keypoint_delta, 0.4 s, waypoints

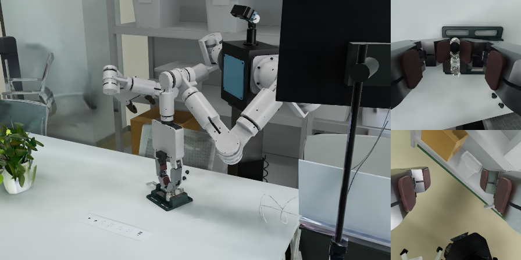R -296 704 2335, 26 62 74, 91 -41 3, 101. L -107 806 1521, 0 100 1, -62 0 79, 19. Camera 885, 0 34 94, 100 0 0

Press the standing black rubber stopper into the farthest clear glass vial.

R500500500 L499504500502501496497501503
